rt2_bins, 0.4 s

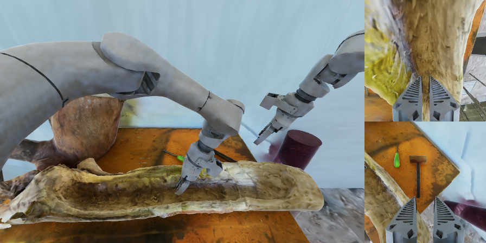R 380 -343 206, 31 17 -94, 74 -66 12, 60. L 224 33 57, -4 38 -92, -99 13 9, 22. Base. Camera -117 24 581, 87 -1 -50, -1 -100 1

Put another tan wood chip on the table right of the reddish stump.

0 128 128 128 128 128 128 127 125 130 128 129 130 130 207 128 128 128
